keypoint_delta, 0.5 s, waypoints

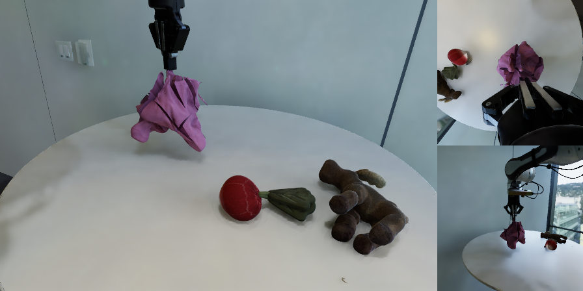R -106 130 685, 2 100 -2, -63 3 77, 9. Camera 352, 1 44 90, 100 -3 0

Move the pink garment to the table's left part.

R435559590492500515498499495
